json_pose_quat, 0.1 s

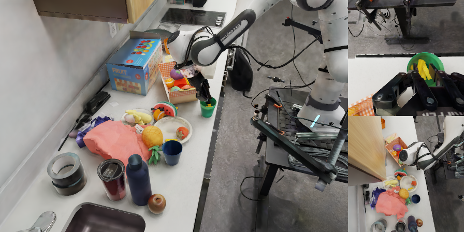R 493 131 91, -46 -11 -88, -5 99 -9, 29. Camera 378 1057 850, 21 -70 -68, -96 -29 -1
{"arm": {"position": [0.493, 0.131, 0.091], "rotation": [0.237, 0.011, -0.970, 0.052], "gripper": 0.029}}

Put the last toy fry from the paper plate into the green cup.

{"arm": {"position": [0.503, 0.146, 0.125], "rotation": [0.204, 0.028, -0.978, 0.030], "gripper": 0.038}}
